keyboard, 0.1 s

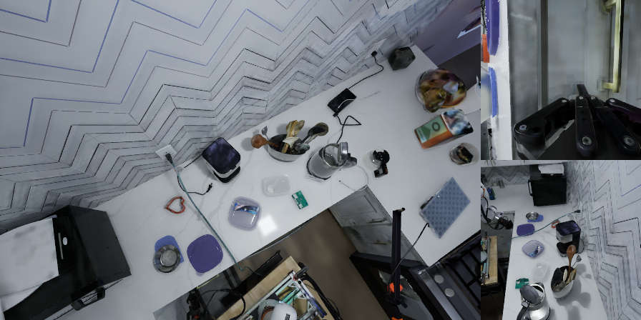R -248 1436 -281, -14 52 84, 26 84 -48, 0. Camera 1348, 0 95 30, 100 0 0

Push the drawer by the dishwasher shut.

> a1 w3
